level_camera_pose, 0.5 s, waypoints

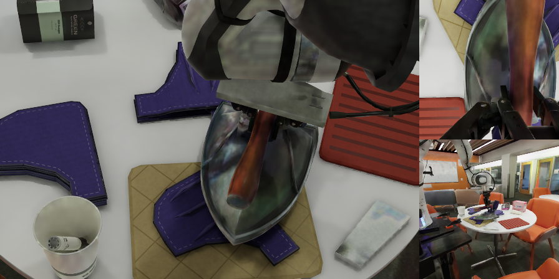R 136 738 595, 0 100 1, -96 0 30, 31. Camera 871, 6 79 61, 100 -8 0
R534685399500600501404500530031

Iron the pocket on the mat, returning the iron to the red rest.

R518675383500600503404499528000
